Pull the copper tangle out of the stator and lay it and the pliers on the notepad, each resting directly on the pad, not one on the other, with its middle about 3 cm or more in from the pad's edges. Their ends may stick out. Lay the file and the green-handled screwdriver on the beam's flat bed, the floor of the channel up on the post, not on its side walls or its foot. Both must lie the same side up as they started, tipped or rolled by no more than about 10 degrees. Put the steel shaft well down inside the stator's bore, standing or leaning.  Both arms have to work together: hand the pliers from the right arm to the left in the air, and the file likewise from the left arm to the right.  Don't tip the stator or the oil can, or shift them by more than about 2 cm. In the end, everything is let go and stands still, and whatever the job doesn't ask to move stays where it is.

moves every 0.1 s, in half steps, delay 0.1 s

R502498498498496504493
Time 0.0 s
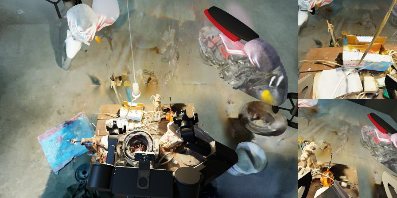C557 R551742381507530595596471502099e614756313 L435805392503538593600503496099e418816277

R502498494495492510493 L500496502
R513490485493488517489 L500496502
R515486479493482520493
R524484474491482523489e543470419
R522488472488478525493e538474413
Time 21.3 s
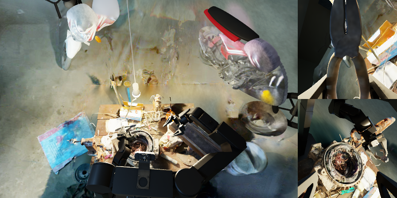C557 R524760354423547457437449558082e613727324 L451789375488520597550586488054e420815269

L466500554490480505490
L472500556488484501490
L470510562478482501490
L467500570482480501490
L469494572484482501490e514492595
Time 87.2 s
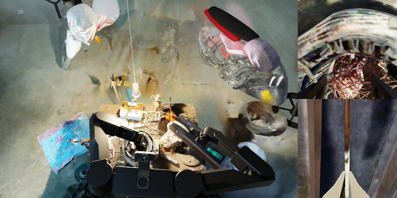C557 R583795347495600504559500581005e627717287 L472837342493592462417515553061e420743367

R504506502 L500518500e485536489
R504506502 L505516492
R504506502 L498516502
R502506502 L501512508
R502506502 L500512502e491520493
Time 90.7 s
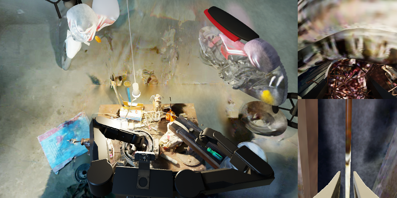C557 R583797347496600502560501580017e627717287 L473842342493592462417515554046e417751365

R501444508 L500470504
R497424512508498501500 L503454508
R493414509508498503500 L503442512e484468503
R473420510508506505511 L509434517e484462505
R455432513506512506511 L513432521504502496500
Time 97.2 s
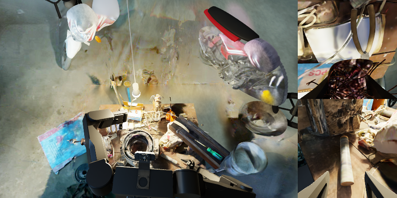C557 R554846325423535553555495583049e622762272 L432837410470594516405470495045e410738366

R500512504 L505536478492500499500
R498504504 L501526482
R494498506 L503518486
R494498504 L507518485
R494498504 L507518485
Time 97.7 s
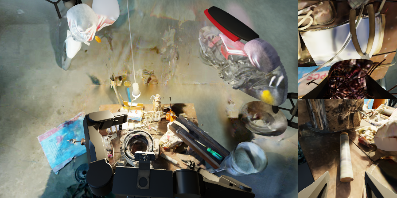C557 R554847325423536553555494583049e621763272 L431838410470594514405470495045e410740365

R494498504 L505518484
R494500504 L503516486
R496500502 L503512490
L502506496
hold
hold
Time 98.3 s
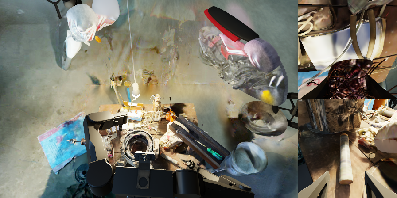C557 R554847326423535553554494584049e621764273 L431840408470594513405470495045e412742365

R496506502 L504510500496502500500
R492514507498498500500 L506516502494506502500
R483526513494496500500 L510530505490512507500
R477534518494496498500 L513542507484516507500
R475538520496496498500 L509546509485516509500e542544501
R479536515496496498500 L501538512489512509500e530546496
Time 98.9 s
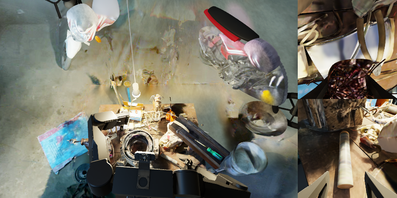C557 R549852329421537550552496585049e619769275 L435848409467594507407466512045e418746366

R487528513 L500534504490502503500
R491522509498498498500 L501522510
R492520505 L507514514500504502500
R490518507 L504516506
R492512505 L498514502498502502500e499526492
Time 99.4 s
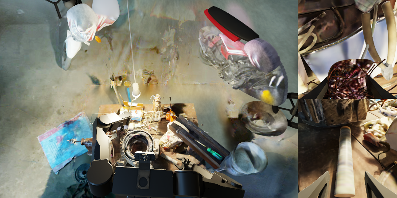C557 R546858331421538548551496586049e615774278 L435854410465594503408465517045e423753366

R494512504 L498514502e495526490
R494512504 L506516498498494496500
R492512505 L500512500
R492508503 L506506506
R494508502 L508506503
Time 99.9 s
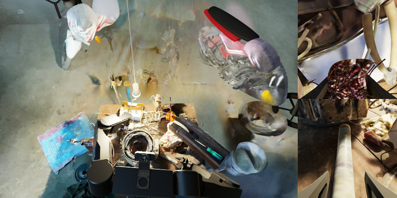C557 R545860332421538548551496586049e614777279 L434857410464593502408464516045e424757364

R498506500 L508504501
L506502500
L506500500
L506500502
L506500502
L504500500
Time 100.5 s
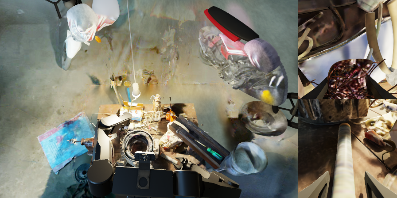C557 R545861333421538548551496586049e613777279 L435858410464593502408465516045e425757364

hold
hold
R498500498498498500460 L502500500500502500517
R498502498498498500460 L502500500500502500517
R500502500498500500464 L502500498500500500512
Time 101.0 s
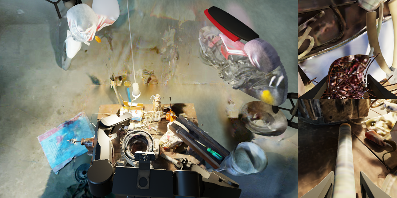C557 R545861332421538547550497587029e613777279 L435858410465594502408465516059e425757364

R500502500498500498472
R500500500498500498472
R500500500498500500472
hold
hold
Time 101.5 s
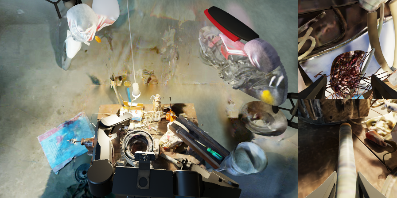C557 R544861333421539547550497587029e614776279 L435858410465594502408465516061e425757364

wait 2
R504494496
R506488494 L498496502
R507468487 L500494502
R515450485502502500490 L500490502
R515426481 L498486504
R501408484506502506490 L500480506e482492499
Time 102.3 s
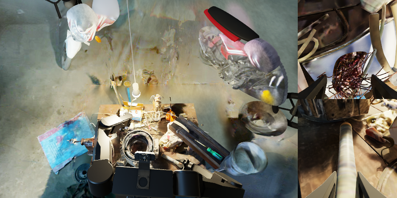C557 R549857328423544545550498587029e617771278 L437858409465594502408465517061e424757364

R490420499509500507490 L499478510e484492499
R486418503510500501490 L497480508
R488412503510502495490 L492480505
R486396497510500497490 L495476508
R482396501512500493490 L495468514
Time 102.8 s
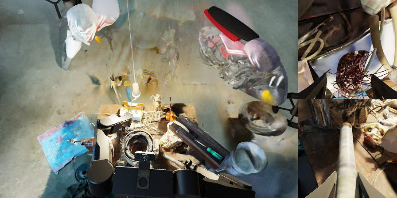C557 R550843325427549548551492586029e623758275 L438856408465594501408465518061e423757364

R474396504511500489490 L495462518
R468390498511498489490 L493462518504500502500
R470410500512496497490 L494460526506500502500
R468414504510492497490 L496450532508500503500
R470412508509492487490 L494440536508498503500
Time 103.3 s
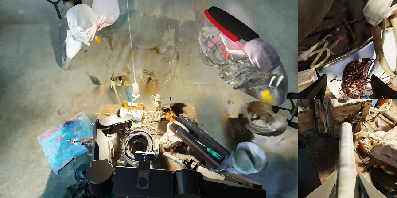C557 R549828324435558549550483585029e627744274 L439856404465593498408465519061e421756364

R469400510513492489490 L495436540510500503500
R455396523515482491490 L495430544512500503500
R444402534511472489490 L495430540510500505500
R455418539516480495490 L495438540510500503500
R453422547516480497490 L497440540510500503500
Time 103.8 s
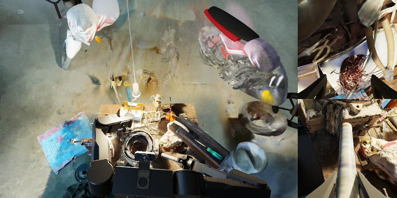C557 R543814326439567543534473590029e628738276 L440850404463593499409463518061e421753365

R446432536505470490490 L494438536510500505500
R449432542512478501490 L493442541510500503500e486470505
R447424550516478503490 L495444540510500501500e486472505
R450436533505470490490 L494450534508496499500
R451436541512478499490 L496456528506500502500
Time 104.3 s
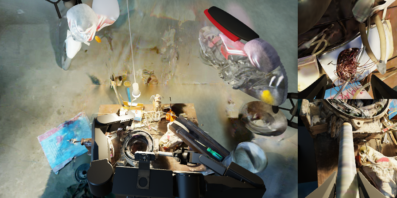C557 R536806330442577524508476597029e627744282 L440846404460592500410461518061e420751366

R449432550516478501490 L496454534508500501500
R460442535505472488490 L495450538510500501500
R458446537510480497490 L495450538510500501500
R455446541510478499490 L493454539510500501500
R464452528501472486490 L489458539510498503500
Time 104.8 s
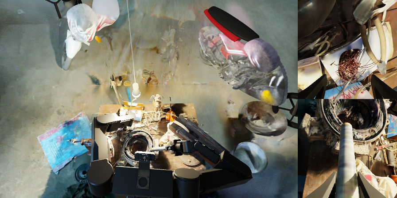C557 R528797337444582515487473596029e621752298 L441844404461592500410461519061e420750366

R458450537506480498490 L489458539510498503500
R451450541508480497490 L491458539510498501500
R458464529501476482490 L493458539510500501500
R450460533506480494490 L492466531508500501500
R442470534506486494490 L493484515
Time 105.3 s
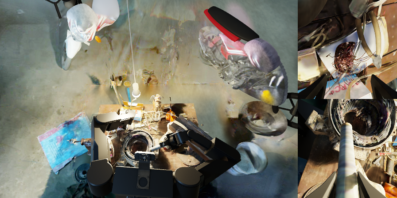C557 R516787345450587506465474590029e611752319 L440840408460591503410460517061e420748366

R450494527499490482490 L496498502
R432488529499486486490 L498498502
R424484529501488488490
R434498529501492482490e424446587
R428504529501492482490e412432590
